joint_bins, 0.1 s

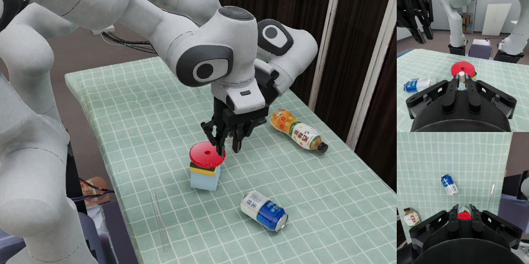R joints -10 -17 20 -148 8 132 47, 412 -180 225, 0 0 -100, -100 -4 0, 30. L joints 20 69 -60 -73 10 78 80, 483 -38 153, -81 -27 -52, -30 95 -2, 14. Camera 77 -880 901, 27 73 -63, 94 -35 0

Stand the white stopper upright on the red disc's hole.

128 128 128 128 128 128 128 89 128 128 128 129 128 128 128 12
